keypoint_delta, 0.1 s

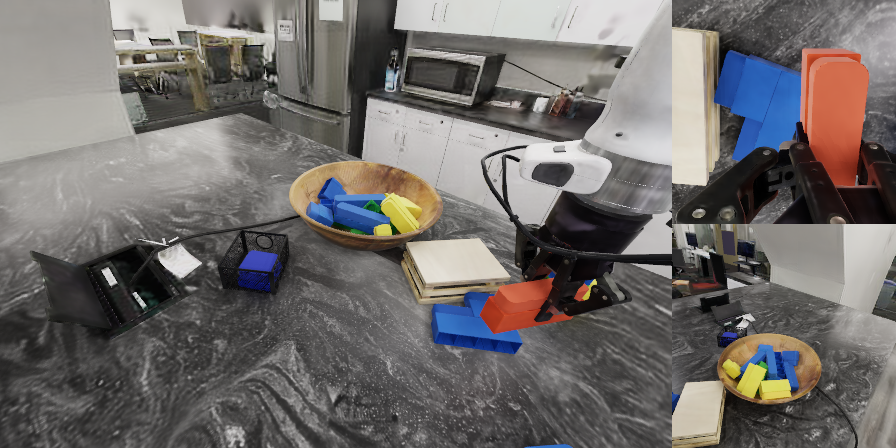R 282 305 260, -1 100 -1, 22 0 -98, 29. Camera 428, 2 58 81, 100 -4 0

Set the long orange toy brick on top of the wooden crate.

R492495543509500475498500531
